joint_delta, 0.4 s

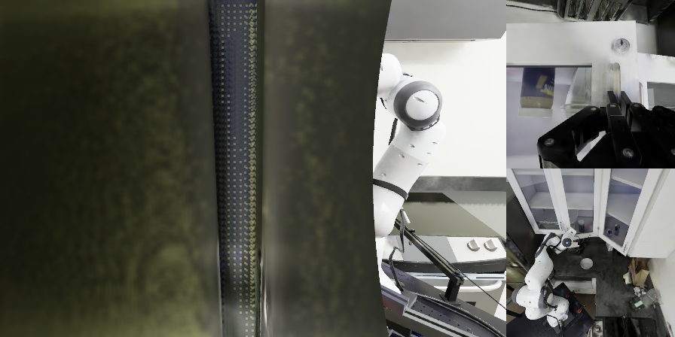R joints 32 -23 5 -129 51 156 -59, 472 384 583, 48 71 -51, -83 55 -1, 10. Camera -346 808 785, 69 -64 -34, -68 -74 0

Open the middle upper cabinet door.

R497378403418508390412490
